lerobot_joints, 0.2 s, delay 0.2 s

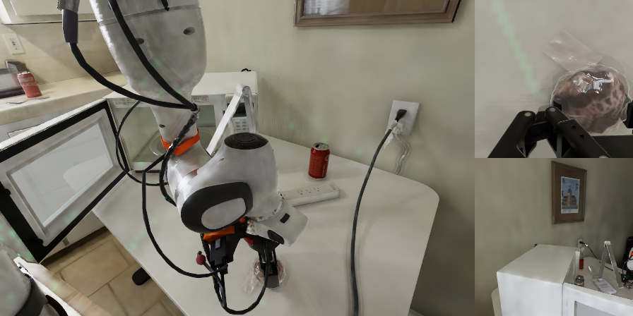R joints -33 22 -6 -150 -1 181 21, 342 -283 13, 7 -10 -99, 86 52 0, 60. Camera 12 -407 519, 75 43 -50, 47 -88 -5
{"j1.pos": -32.9, "j2.pos": 22.3, "j3.pos": -5.6, "j4.pos": -150.4, "j5.pos": -0.6, "j6.pos": 181.2, "j7.pos": 21.0, "grip.pos": 68}

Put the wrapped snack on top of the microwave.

{"j1.pos": -32.1, "j2.pos": 22.4, "j3.pos": -6.0, "j4.pos": -150.5, "j5.pos": -0.1, "j6.pos": 181.4, "j7.pos": 20.8, "grip.pos": 68}
